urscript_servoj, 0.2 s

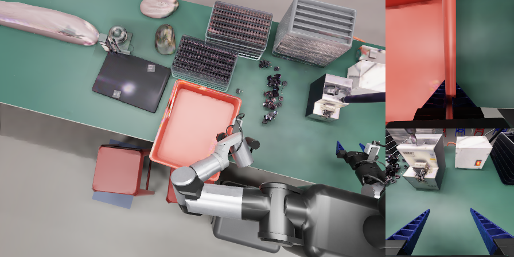R joints 25 -12 8 -135 -13 50 -94, 331 -216 85, 78 13 -61, 15 -99 -1, 103. L joints 10 70 -25 -132 30 69 43, 220 344 29, 27 9 -96, -7 -99 -12, 12. Camera 59 473 1166, 15 4 -99, 24 -97 0
servoj([0.4348, -0.2042, 0.1337, -2.3493, -0.2190, 0.8642, -1.6384]) # right
rq_move(0) # right
servoj([0.1763, 1.2282, -0.4334, -2.3074, 0.5214, 1.1961, 0.7426]) # left
rq_move(225) # left

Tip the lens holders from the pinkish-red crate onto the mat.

servoj([0.1745, 1.2275, -0.4340, -2.3072, 0.5211, 1.1969, 0.7427]) # left
rq_move(160) # left
